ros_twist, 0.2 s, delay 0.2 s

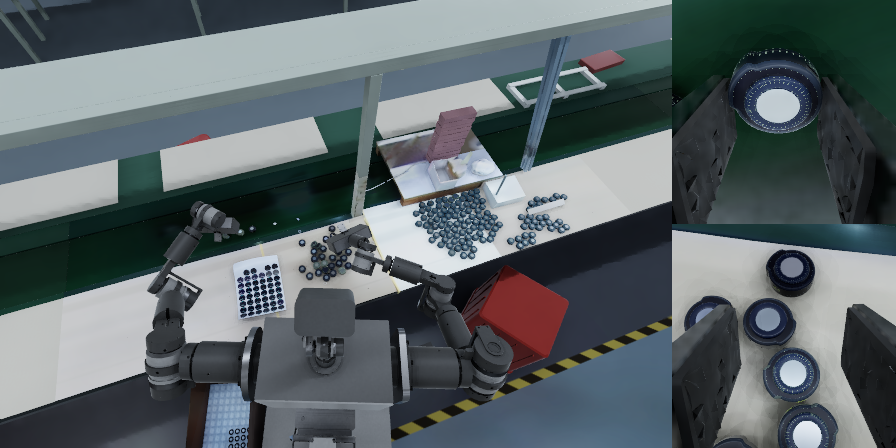R 555 -28 59, 57 31 -76, 49 -87 1, 37. L 566 451 23, 25 -1 -97, 2 100 0, 29. Camera -134 -15 1278, 52 0 -86, 2 -100 1

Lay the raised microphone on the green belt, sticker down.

right_twist: {linear: {x: 0.000, y: 0.000, z: 0.000}, angular: {x: 0.00, y: 0.00, z: 0.00}}
right_gripper: {position: 0.037}
left_twist: {linear: {x: -0.003, y: -0.007, z: -0.035}, angular: {x: 0.01, y: 0.00, z: 0.00}}
left_gripper: {position: 0.018}
